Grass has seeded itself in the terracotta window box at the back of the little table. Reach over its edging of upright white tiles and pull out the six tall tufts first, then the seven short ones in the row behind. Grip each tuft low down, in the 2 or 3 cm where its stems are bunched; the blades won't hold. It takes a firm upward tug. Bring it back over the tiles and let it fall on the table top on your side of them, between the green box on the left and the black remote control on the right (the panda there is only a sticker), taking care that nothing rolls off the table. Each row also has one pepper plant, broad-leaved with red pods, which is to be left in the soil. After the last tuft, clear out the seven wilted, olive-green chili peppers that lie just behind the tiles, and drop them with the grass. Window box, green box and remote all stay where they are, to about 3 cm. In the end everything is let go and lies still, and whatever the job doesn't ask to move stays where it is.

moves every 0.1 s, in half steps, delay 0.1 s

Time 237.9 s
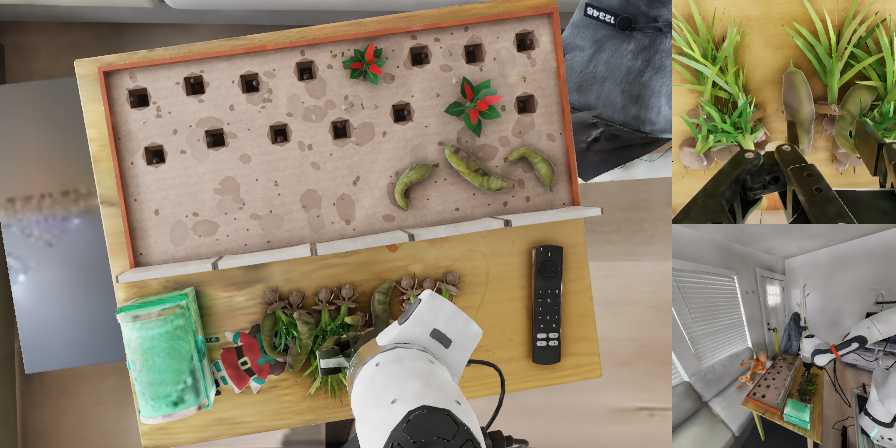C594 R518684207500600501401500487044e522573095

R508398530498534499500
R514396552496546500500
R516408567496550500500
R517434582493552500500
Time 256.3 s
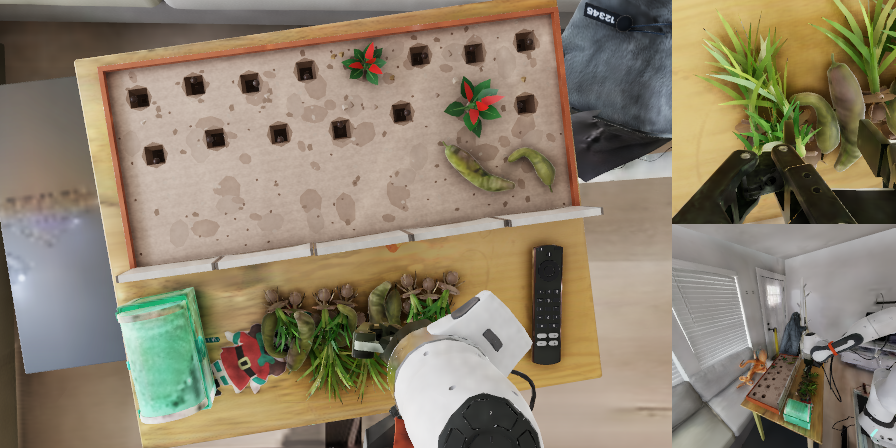C594 R528684208500600499400500508048e523573096

R514394539502466501500
R524394563502454501500
R531406578502450501500
R533436589499448502500
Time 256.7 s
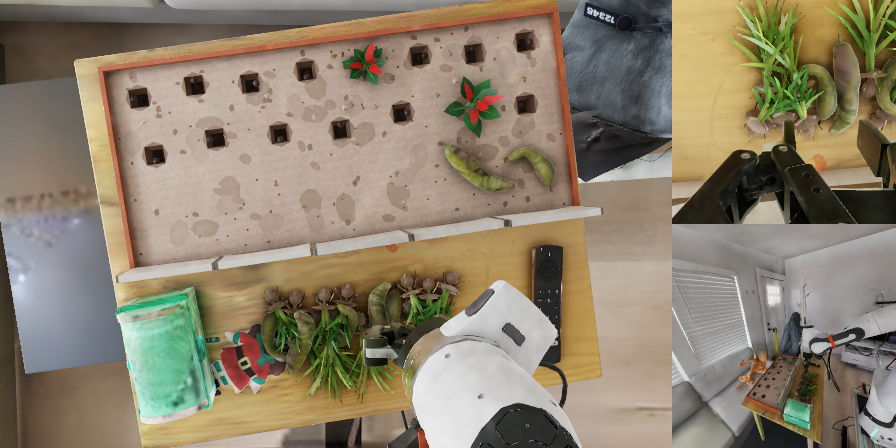C594 R530673211500600501400501496048e523573095

R535462599497448501500
R523486583495460501500
R525498589493460500500
R526500594494456499500
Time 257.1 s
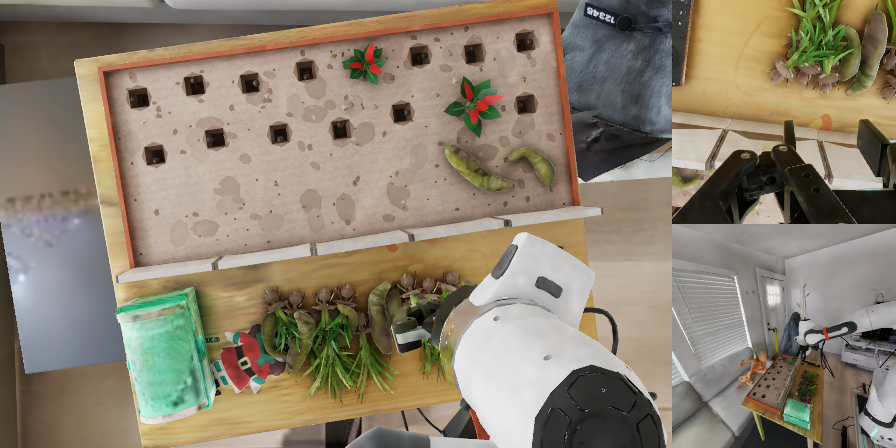C594 R536663222500600502404501471048e525573103

R519498578496464500500
R525500584497464501500
R526500590497460501500
R523500579497466501500
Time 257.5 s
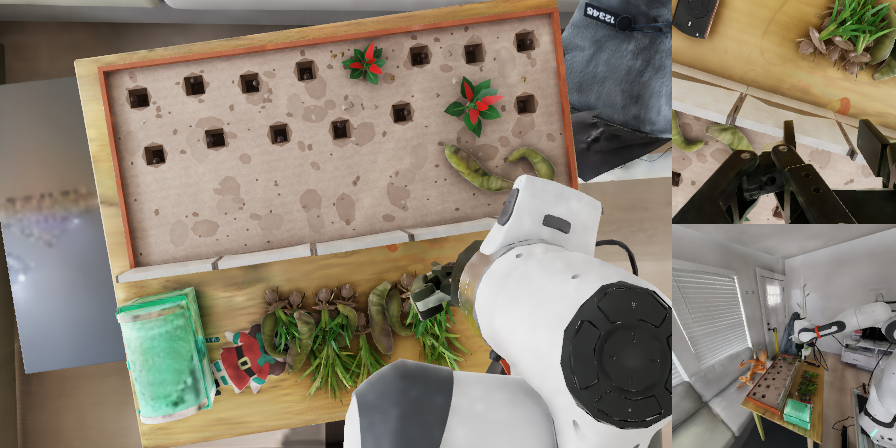C594 R540663232501600501411501455048e526574114

R523502583497466501500
R521502582496468502500
R520502581496470502500
R518502576498474503500
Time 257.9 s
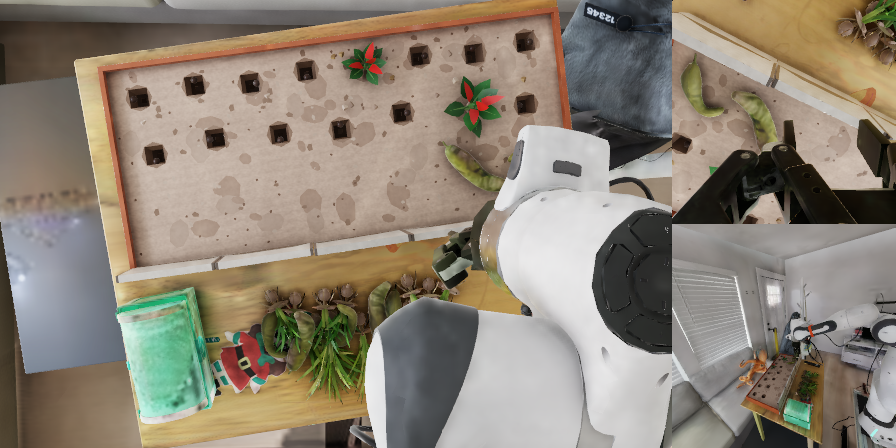C594 R543663240501600501418501443048e527575122

R511504560498480503500
R507504551500484504500
R506502545500486504500
R506500541500488504500
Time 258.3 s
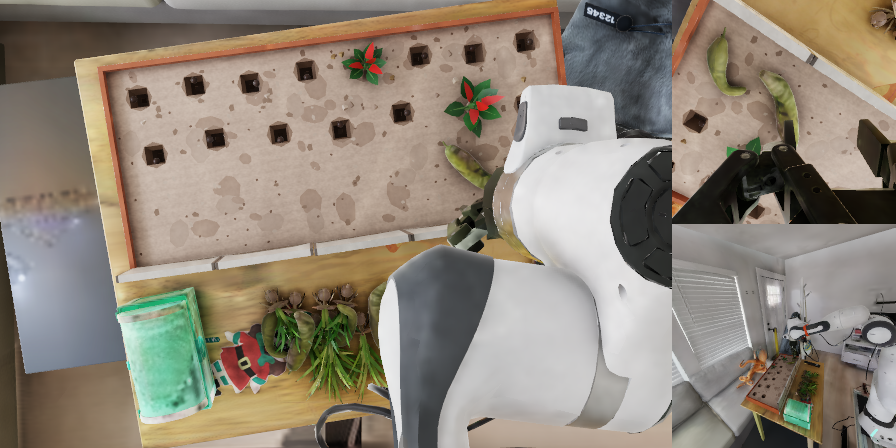C594 R546663248502600500425502434048e528578130

R506500538500490504500
R504502537500490504500
R502504536499490506500
R502504536499490506500
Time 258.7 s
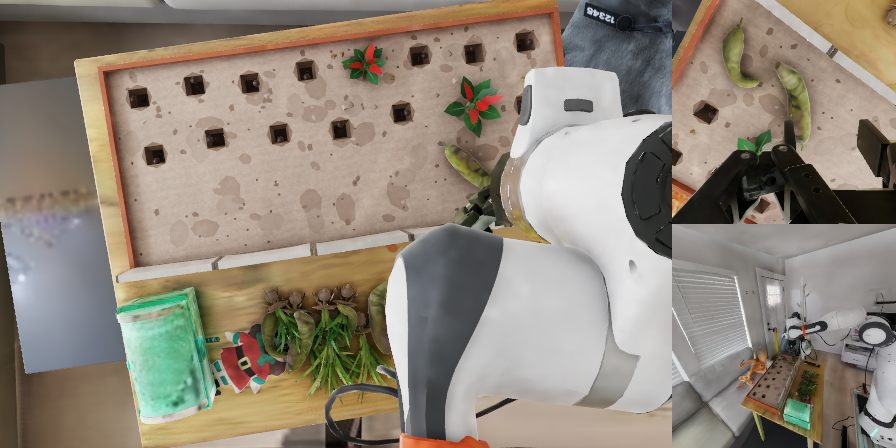C594 R548662251502600500427502432048e528579133

R501504533499492506500
R497504528499494506500
R496504523500494507500
R493502519501496505500
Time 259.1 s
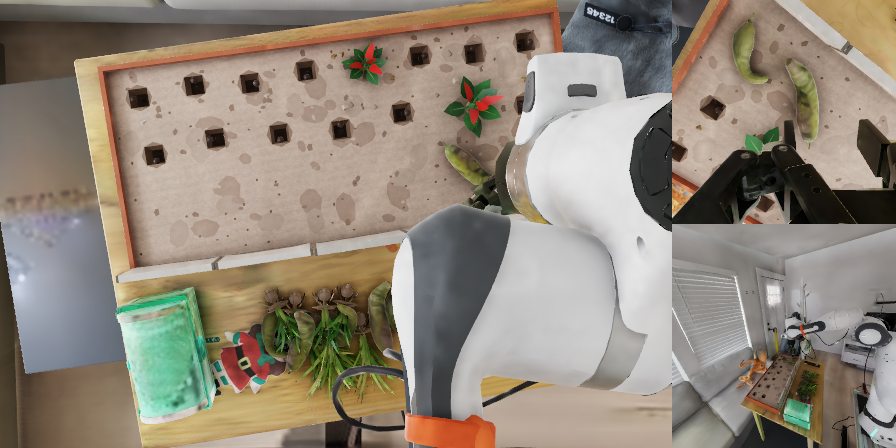C594 R549663253503600500429502430048e529581135

R493502517501496505500
R493502517501496505500
R494504515501498505500
R496504511
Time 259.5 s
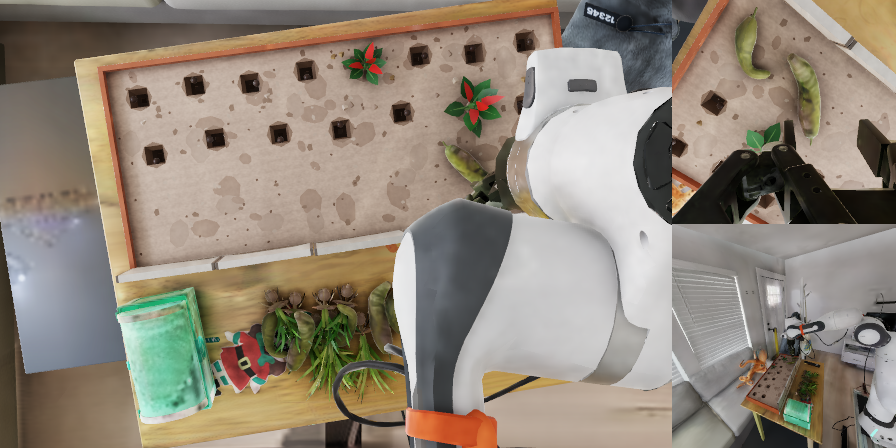C594 R549663254502600500429501429048e529581136

R497502505
R498500503
hold
hold
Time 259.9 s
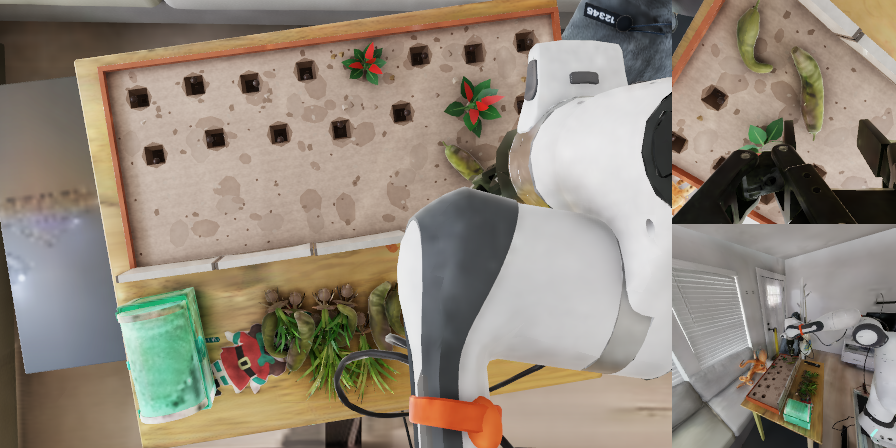C594 R548663256500600500430500429048e529582137

R498498496
R498500496
R498500496
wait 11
R499522497500496500500
R498544496500494500500
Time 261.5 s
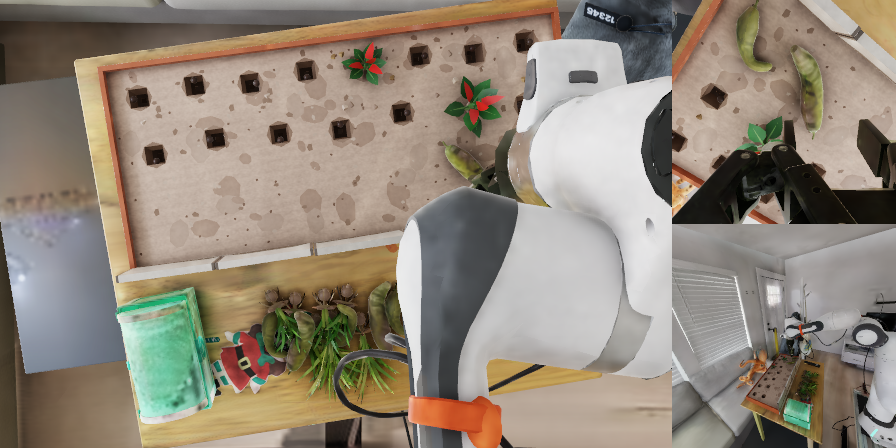C594 R548663255500600500430500429048e529582137

R498570499500492500500
R501582505503490499500
R503578511503490499500
R505572515504492500500
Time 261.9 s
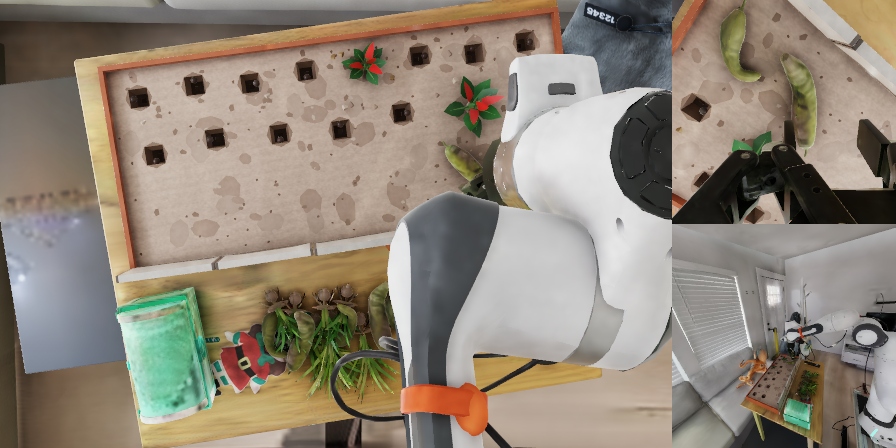C594 R547671253500600498431498427048e529582138

R506560517505494499500
R505550519505496499500
R503538518505496499500
R503532518505496499500
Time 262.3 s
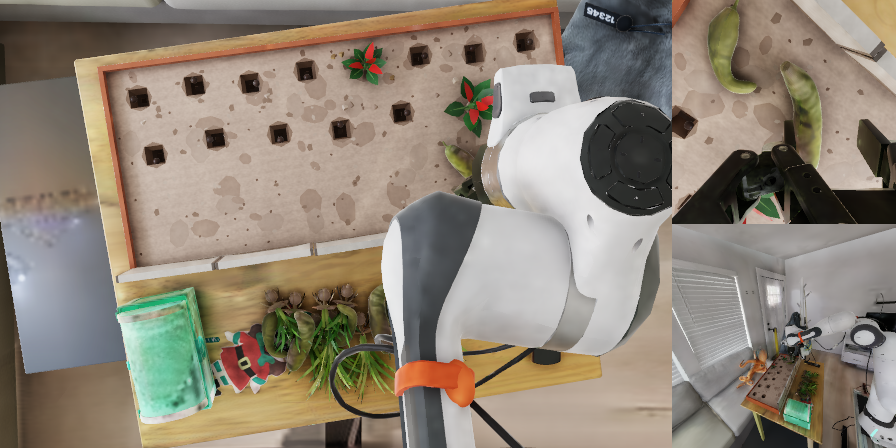C594 R547679253500600497432498426048e529583139

R505528519505496499500
R505528519505496499500
R507528520505496499500
R507530520505496499500
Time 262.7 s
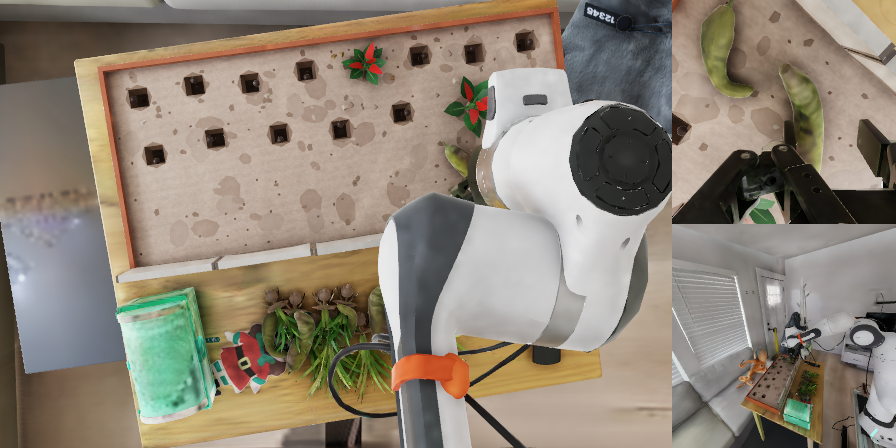C594 R547682253500600498432498426048e529583140

R507528520505496499500
R505522519505496499500
R505516519504496500500
R505512519504496500500
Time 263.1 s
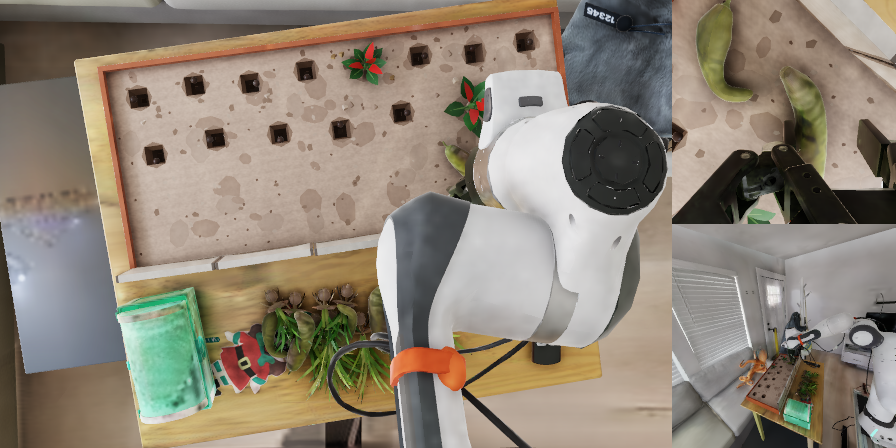C594 R547685253500600498433498426048e529583141

R505510519505496499500
R505510519505496499500
R504510516
R503508511
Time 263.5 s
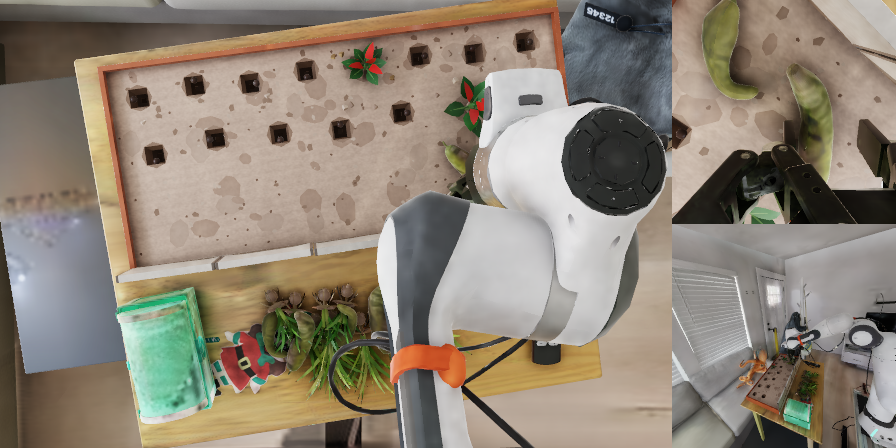C594 R548685254500600499433499425048e529584141

R502504508
R502500504
R501496503
R501496503
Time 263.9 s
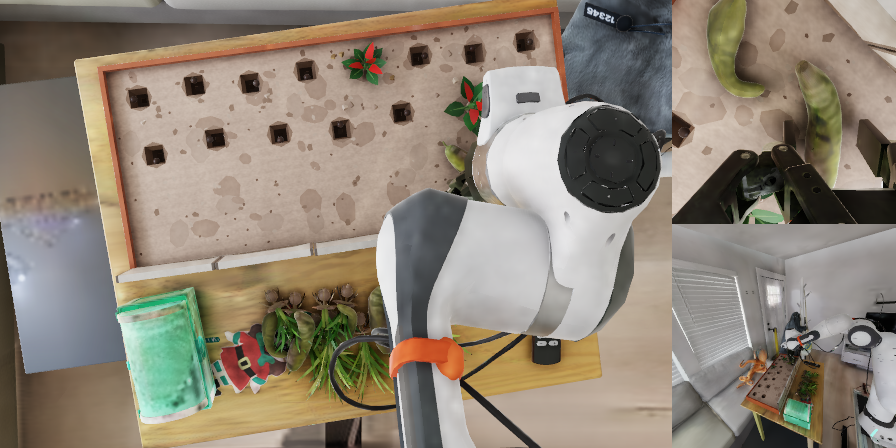C594 R548687255500600500434500425048e530584142

R502496501
R502496501
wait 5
R499500497499500502460
R499500497499500502460
R499500497499500502460
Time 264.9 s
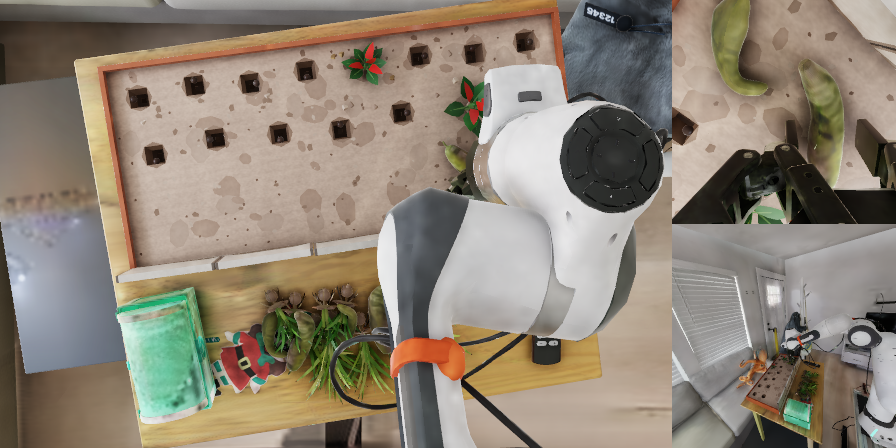C594 R548686255500600500434500425040e530584142

R498500499499500502465
R497500498499500502475
R497500498499500502482
R497500498499502502482
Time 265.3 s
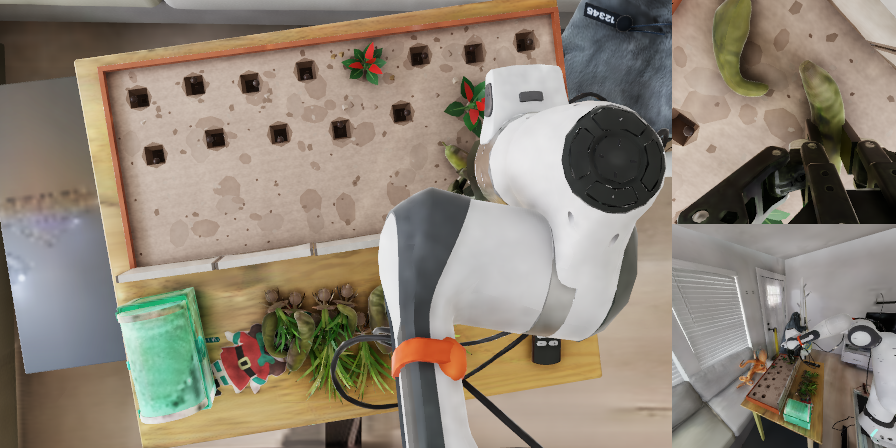C594 R548686255500600500434500425018e530584142

R497500498500502500482
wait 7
R499500497
R499478497
R499458497
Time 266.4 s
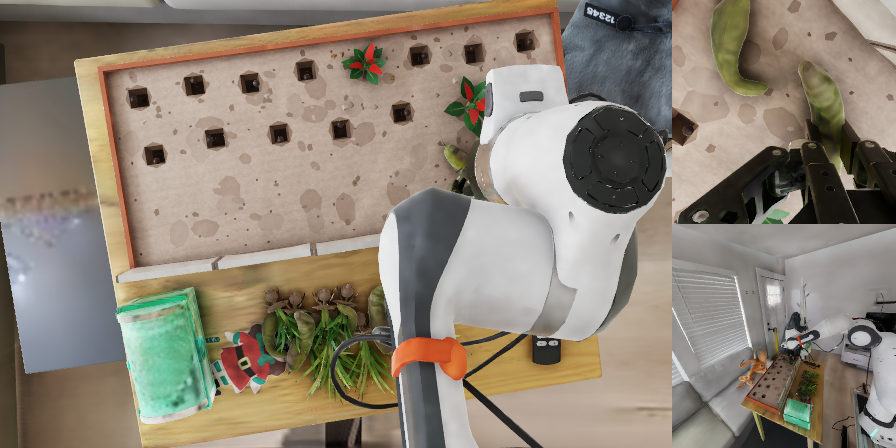C594 R548686255500600500434500425018e530584142

R499418495
R498382492500504500490
R496362475500512500490
R494354459501518498490
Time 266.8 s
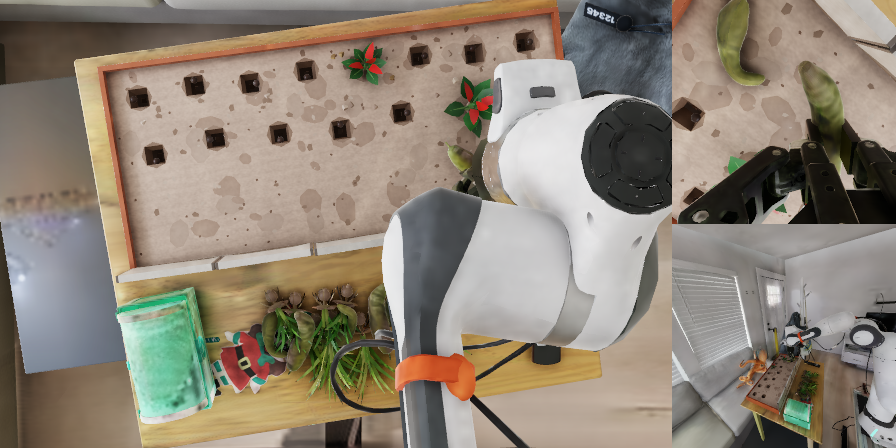C594 R547677254499600500433499426018e529582139

R488388437501520498490
R485424419501522498490
R486458413499520497490
R486484401499520497490
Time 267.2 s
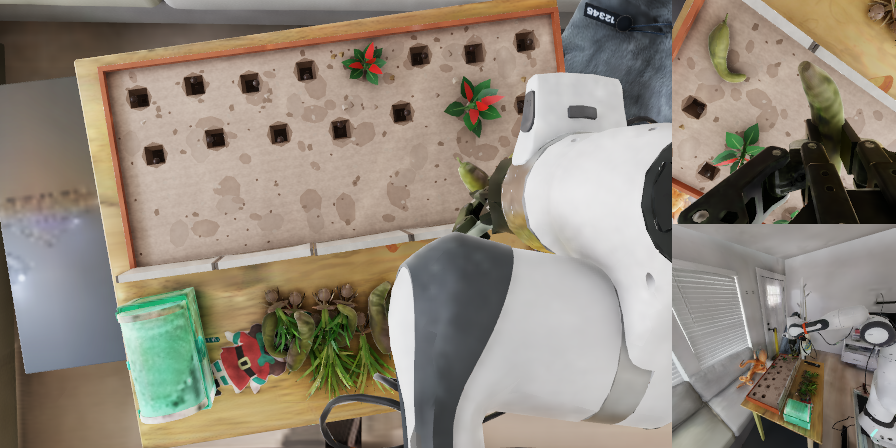C594 R545659247498600500425499433017e528578129

R486498394500522496490
R485502391500522496490
R485508391503522495490
R485516391504522493490
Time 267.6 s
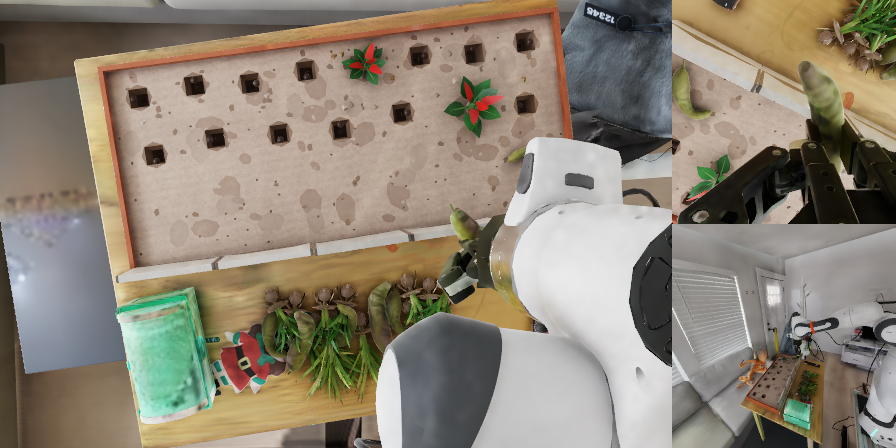C594 R542658234497600498418496442017e527575118

R487520400506520494490
R490540411507520492490
R491556421509520493490
R493564429507520492490
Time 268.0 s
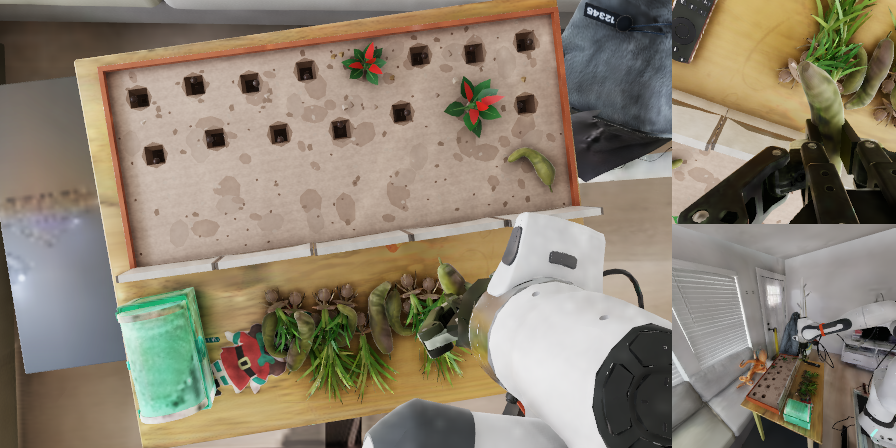C594 R538661220497600496412496452018e526573105

R497574445507518492490
R502572462507516492490
R506568474509512493490
R510558483509510493490
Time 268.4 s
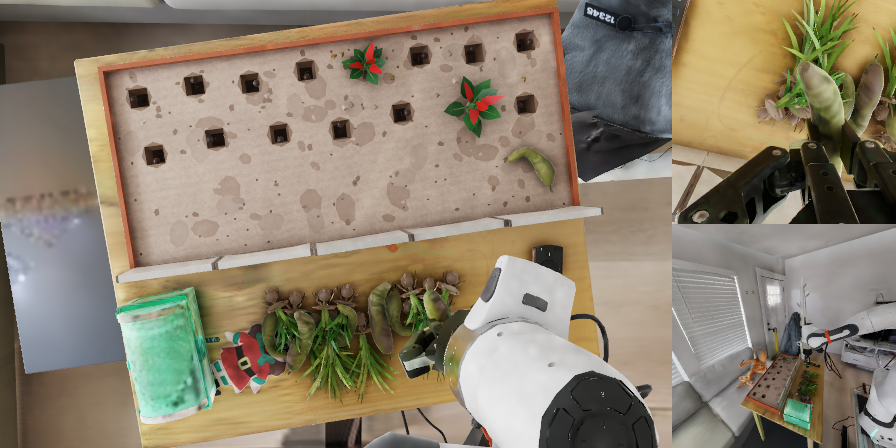C594 R536672212497600496408496460017e525573099

R511542490509508493490
R510532494507506492490
R513524498507504492490
R512520503507504492490
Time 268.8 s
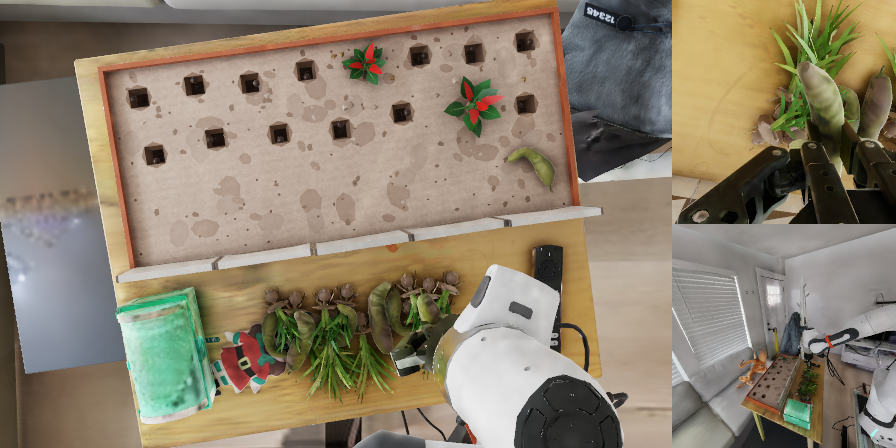C594 R536679209497600497407496464017e525573099

R514520504507502492490
R514520504506502494490
R515522506506502494490
R515522506506502494490
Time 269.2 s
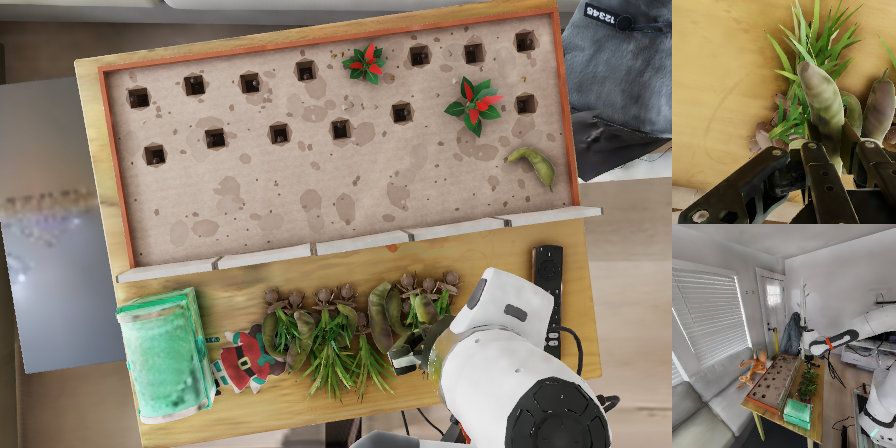C594 R535682209497600497406497466017e525573099

R514518508506502494490
R514514508506500494490
R515510511506500494490
R515508511506500494490
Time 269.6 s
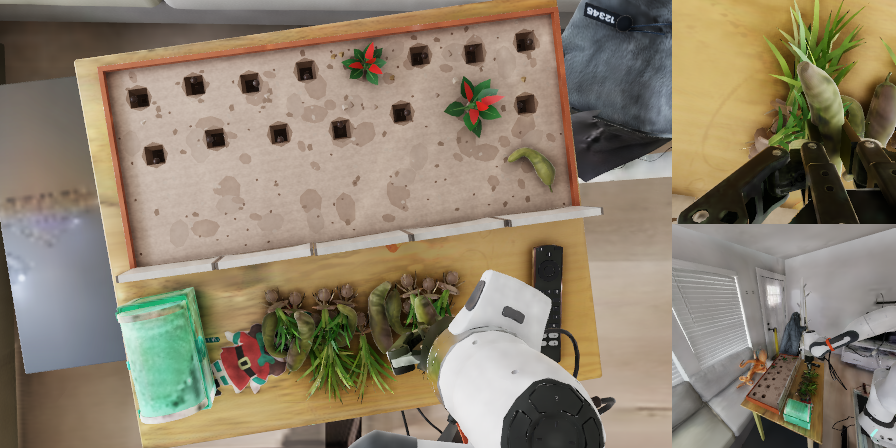C594 R535684208497600498406497467017e525573099

R515506511506500494490
R515506511506500494490
R512506507503498495490
R507504504
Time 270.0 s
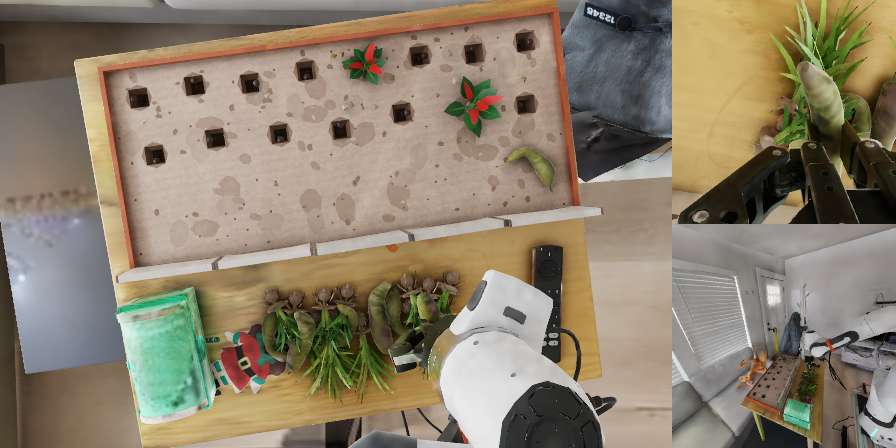C594 R536684209498600499406498467017e525573099

R502502504
hold
hold
hold
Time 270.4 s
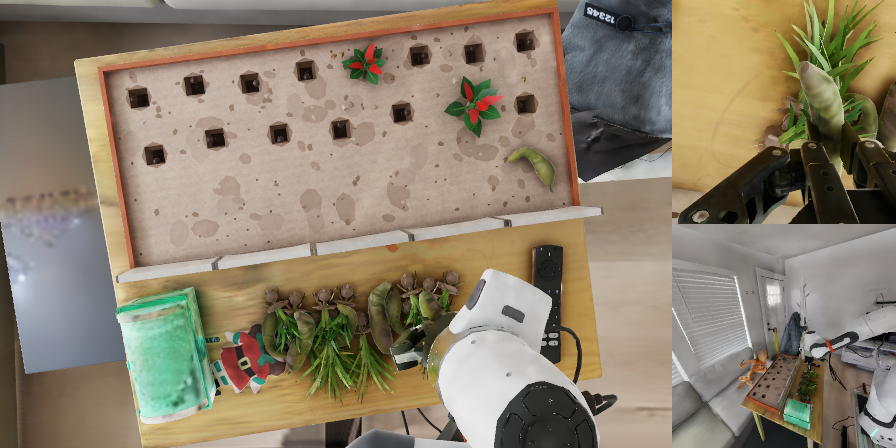C594 R537685210500600500406500466017e525573099

hold
R502498501500500500525
R502498501500500500525
R502498501500500500525
R500498500500500500516
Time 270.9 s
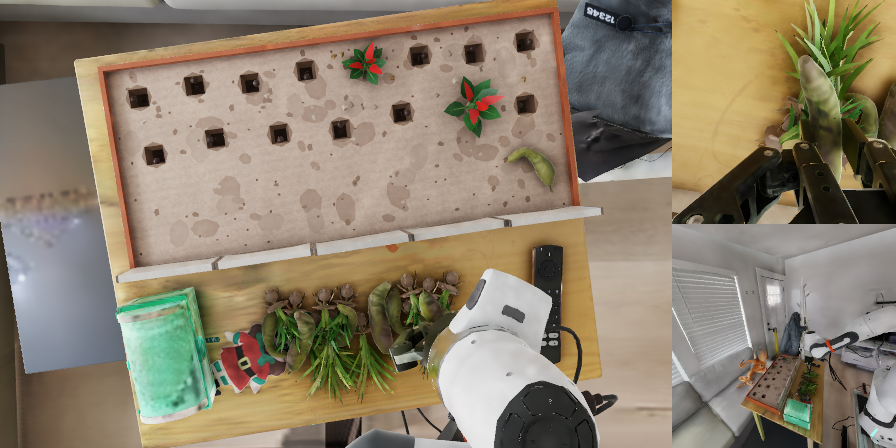C594 R537685210500600500406500466031e525573099

R500498500500500500507
hold
hold
hold
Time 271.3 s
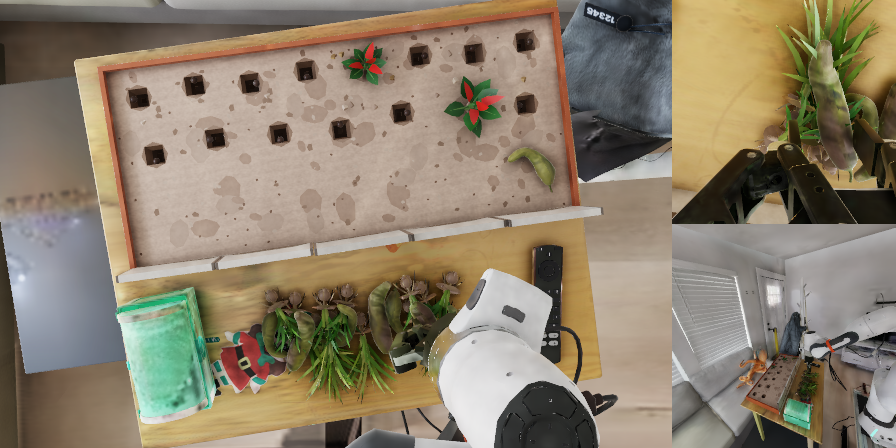C594 R537685210500600500406500466042e525573099

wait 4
R501476503
R502454504
R516418521500494500500
R526390531497490501500
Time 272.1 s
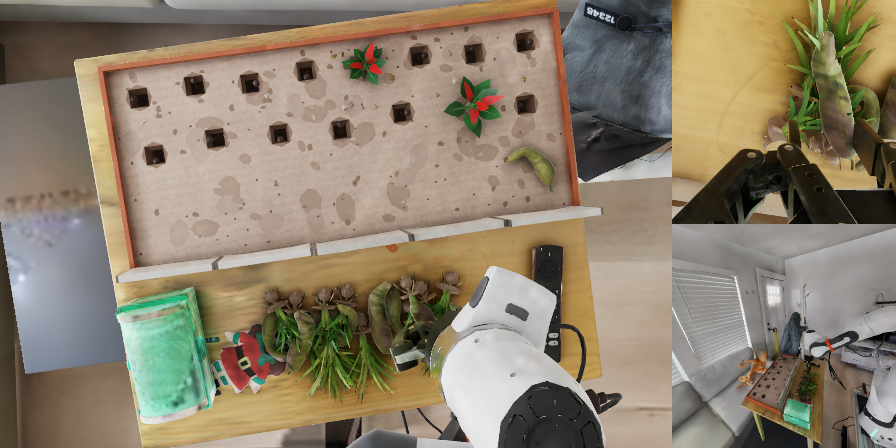C594 R538682211501600501406501466042e525573099

R540396547497486501500
R548416556496482502500
R554442562494482503500
R540474547492486502500
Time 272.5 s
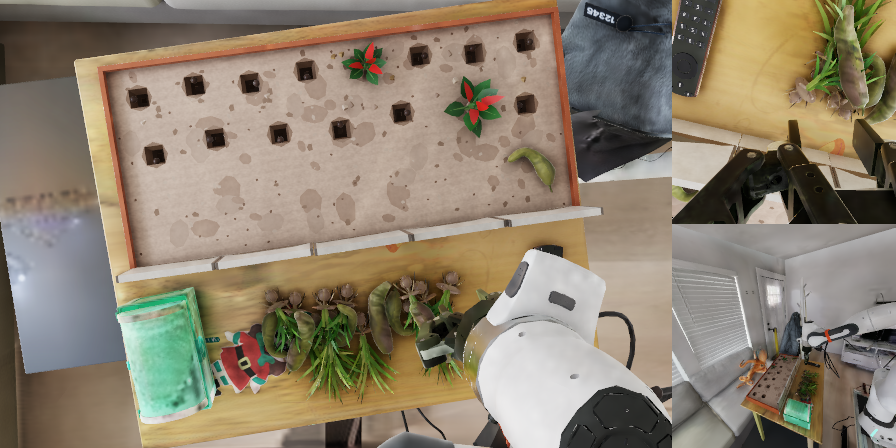C594 R543666218501600504407503462042e525573100

R541490557492484502500
R543498565492482502500
R552496574492480502500
R541496557492484502500
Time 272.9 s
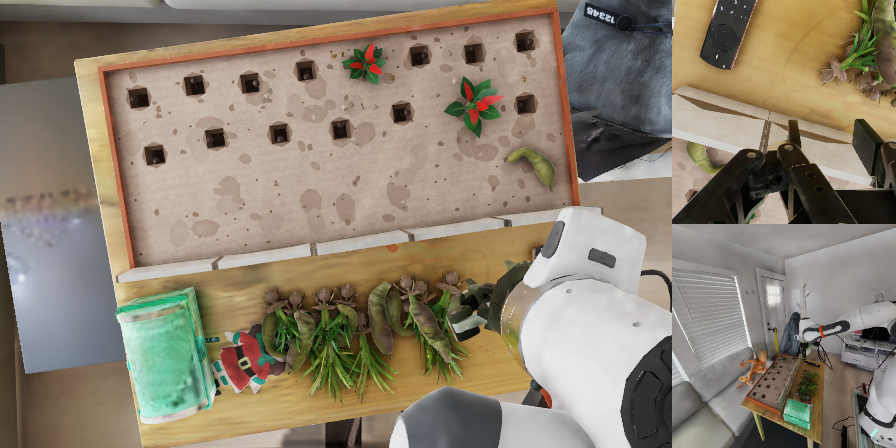C594 R549663227502600503410503457042e527573108

R542500562494484503500
R543502565493484505500
R549500575493482505500
R537502559494486506500
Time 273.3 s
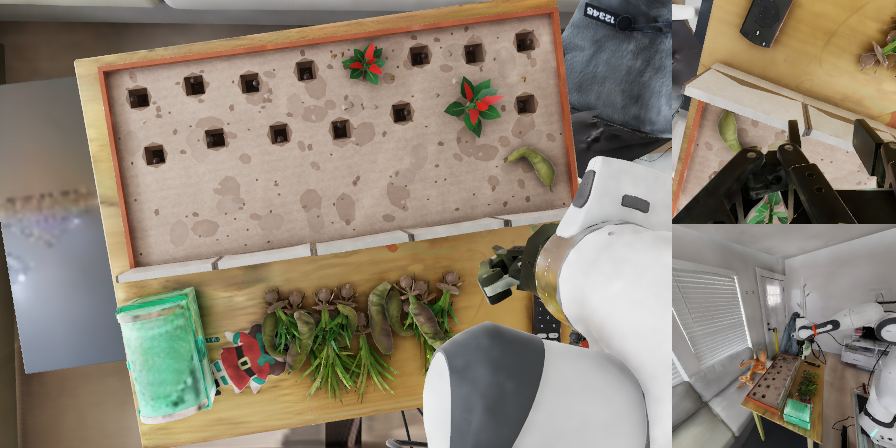C594 R556663236503600502413503452042e529575119

R536502565494486506500
R533504563496486507500
R531500562495486509500
R527500557495488509500
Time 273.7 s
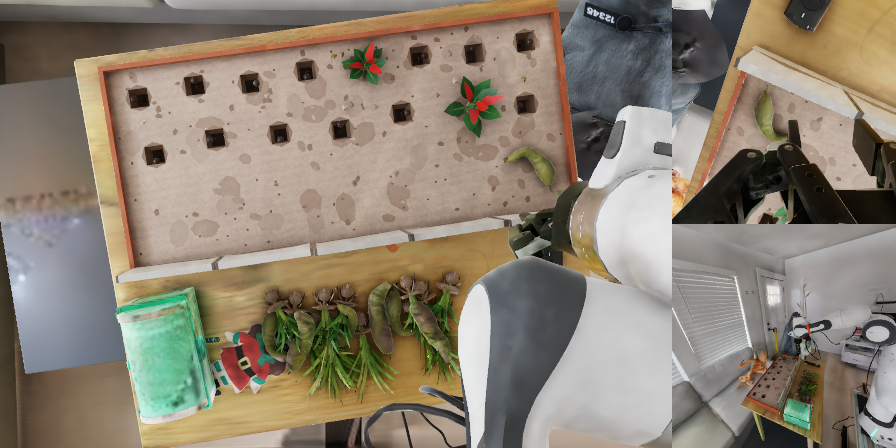C594 R563663245504600502415504447042e531578128

R519502546495490509500
R513502540496490507500
R509502533496492507500
R507500527498492508500
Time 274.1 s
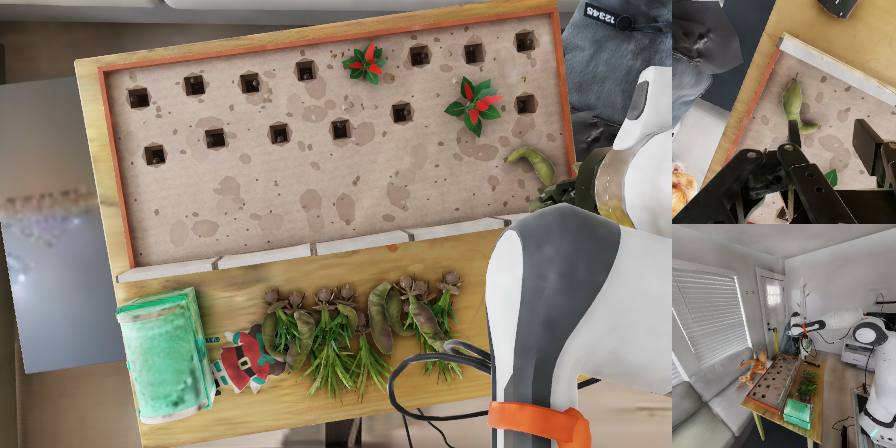C594 R567663251503600501417504445042e532581136

R505498524498492508500
R504498521497492510500
R503500518497494510500
R503500518498494508500
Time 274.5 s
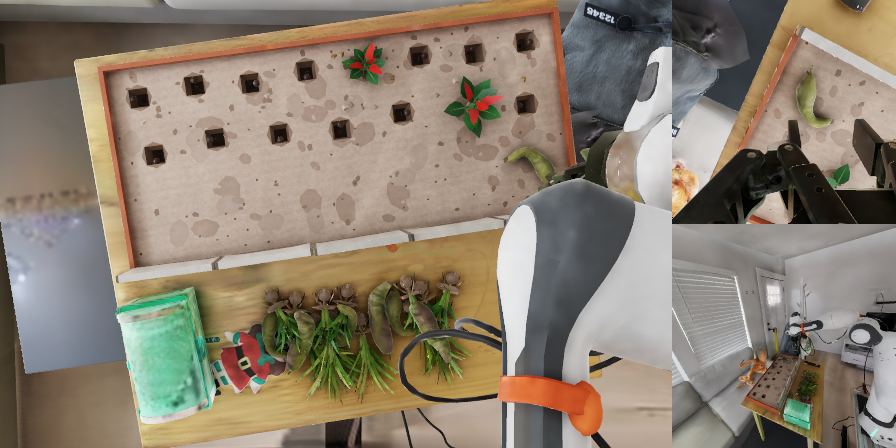C594 R569663254503600501417504444042e533583139

R502502517496494507500
R496500511496494507500
R493500508498494508500
R494500503498494508500
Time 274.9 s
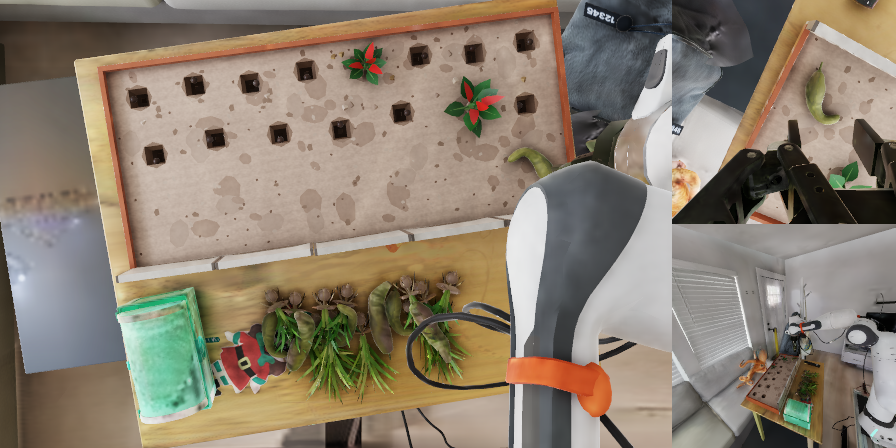C594 R571663257503600501417503444042e534584141

R491500499498494508500
R491500499498494508500
R491500499498494508500
R493500500499496506500
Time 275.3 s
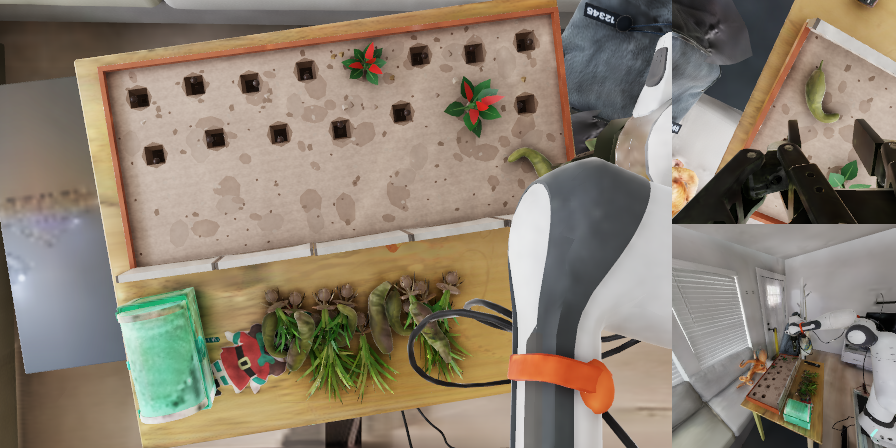C594 R570663257502600501418502443042e534585142

R496500502
R497502501
hold
hold
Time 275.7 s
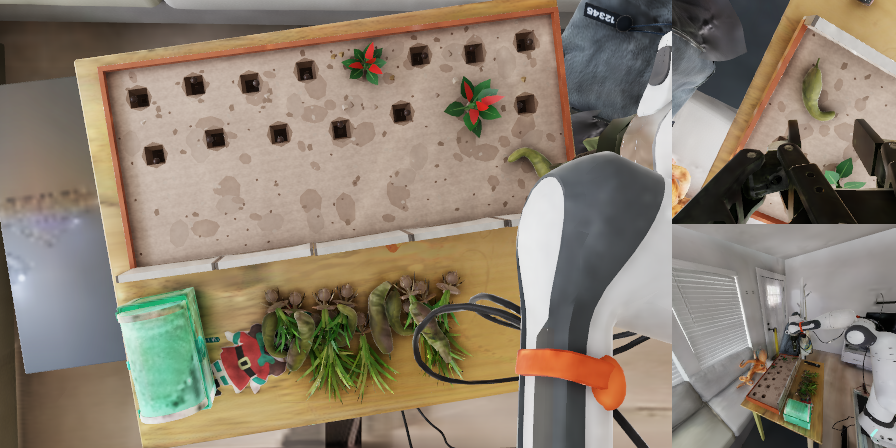C594 R570663257500600500419500442042e534585142

hold
hold
hold
hold
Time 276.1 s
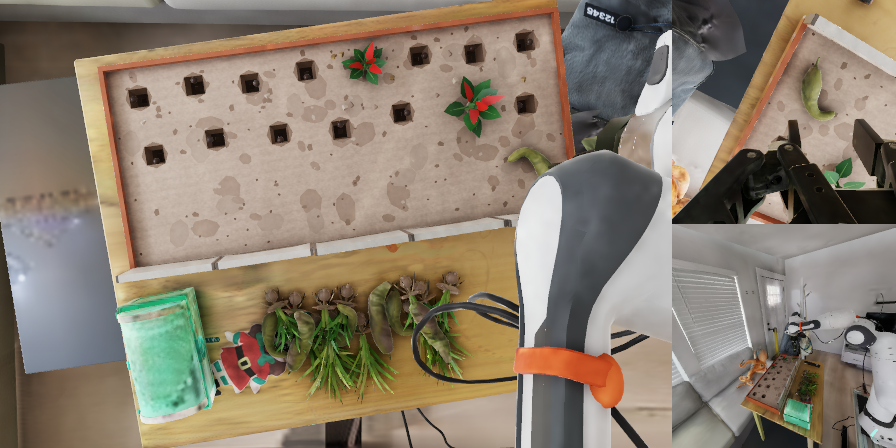C594 R570663257500600500419500441042e534585143

hold
R500522500500498500500
R500544500500494500500
R500570500500492500500
R501586503500492500500
R500582504503492499500
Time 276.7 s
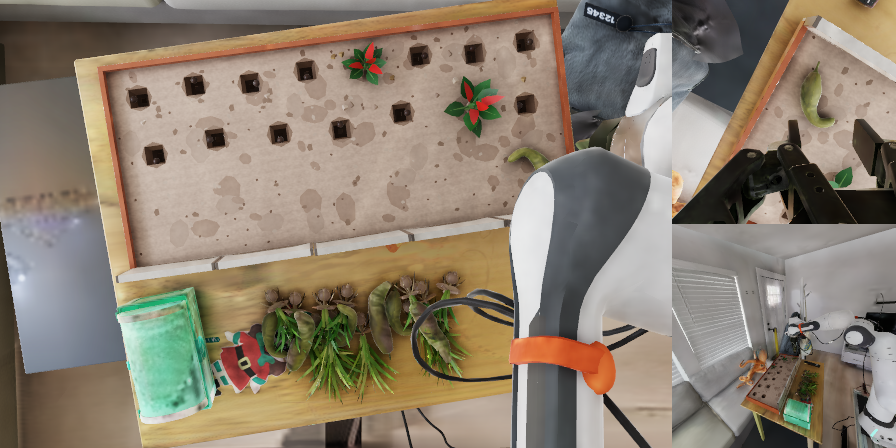C594 R570666257499600499420499440042e534586143

R500572504503494499500
R498558503505496499500
R498546503505498499500
R496534502507498500500
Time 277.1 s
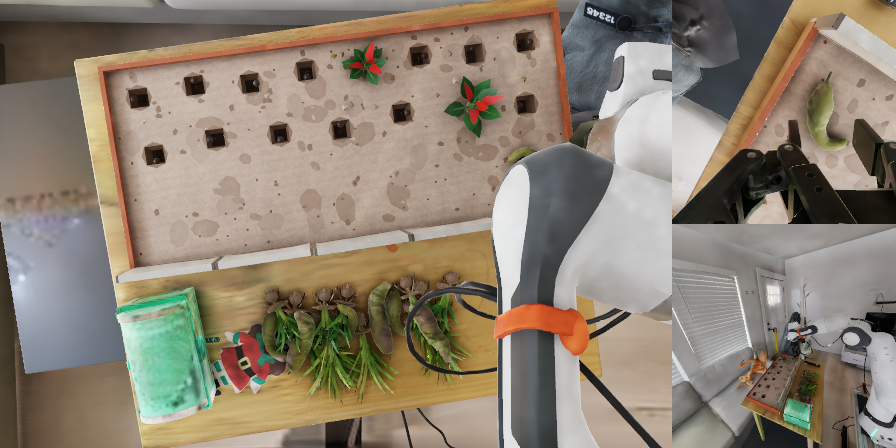C594 R570679257500600497422498438042e535588146

R496528502507498500500
R496526502505498499500
R496526502
R496528502
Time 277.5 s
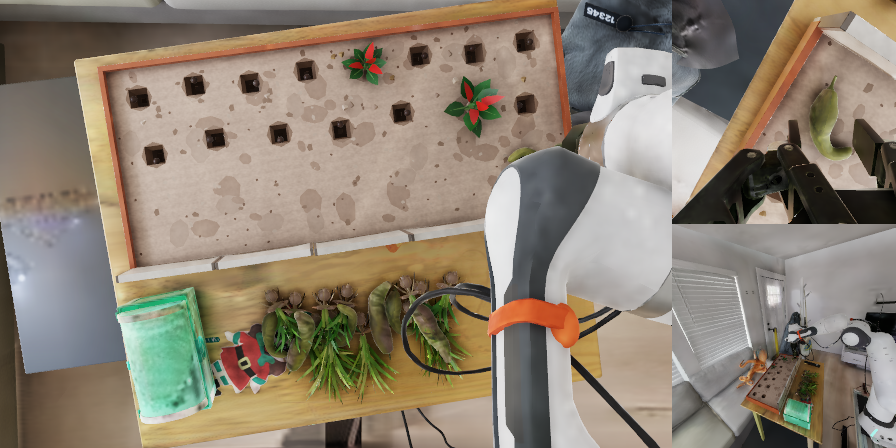C594 R570682257500600497422498438042e535588147

R498528503
R498526503
R498520503
R498514503
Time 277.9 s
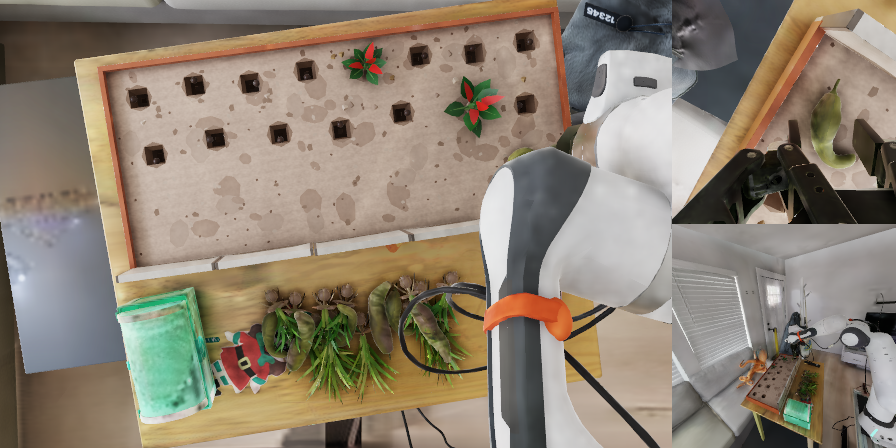C594 R570685257500600497422498438042e535588147

R498508503506498501500
R498506503506498501500
R497506501
R497502498
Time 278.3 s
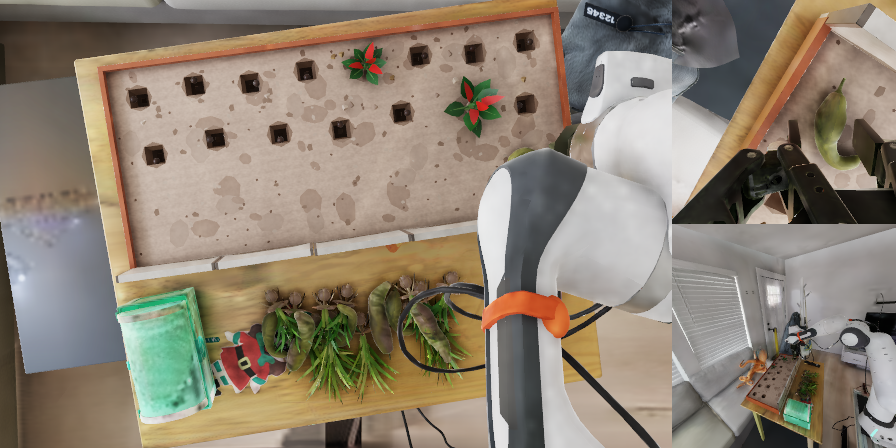C594 R570686257500600498422499437042e535588148

R498500496
R498496496
R499494495
R499492495
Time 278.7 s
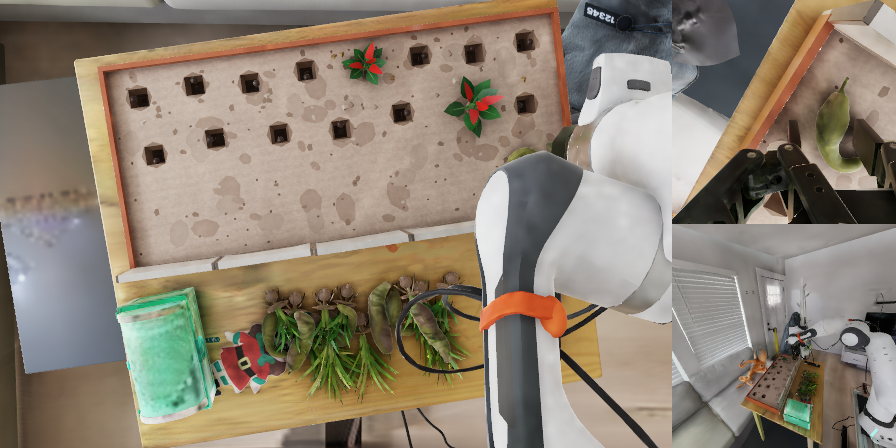C594 R570687258500600500422500437042e535588147

R499494497
hold
hold
hold
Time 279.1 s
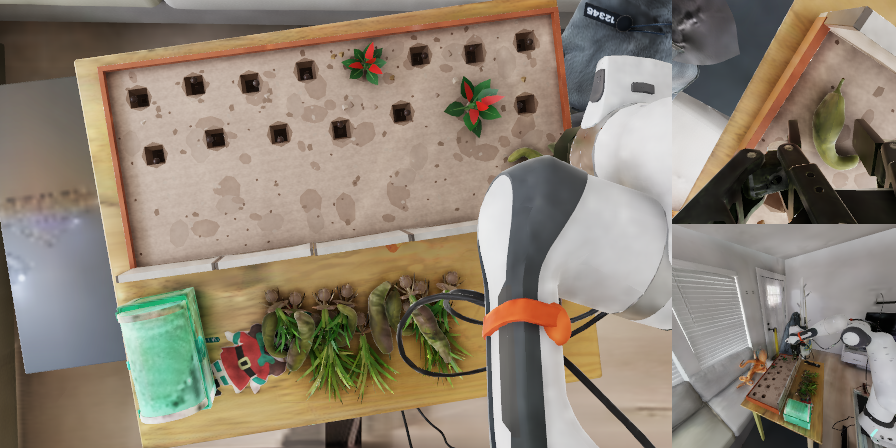C594 R570686257499600500422500437042e535588146

hold
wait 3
R500502500498500499460
R500502500498500499460
R500502500498500499460
